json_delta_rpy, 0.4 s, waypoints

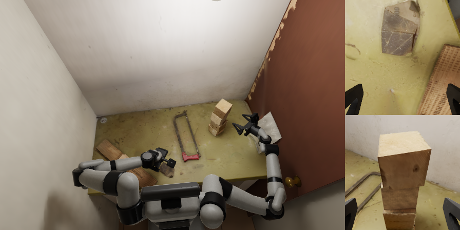R 442 -434 298, 80 56 -21, 57 -82 -1, 89. L 290 58 143, 2 -6 -100, -86 50 -5, 89. Camera -138 -10 1304, 55 -3 -84, -10 -99 -3

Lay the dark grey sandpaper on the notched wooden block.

{"right": {"position": {"x": 0.0, "y": -0.1, "z": 0.0}, "grip": 1.00}, "left": {"position": {"x": -7.7, "y": -46.0, "z": -40.5}, "rotation": {"roll": 3.4, "pitch": 1.2, "yaw": -12.3}, "grip": 1.00}}
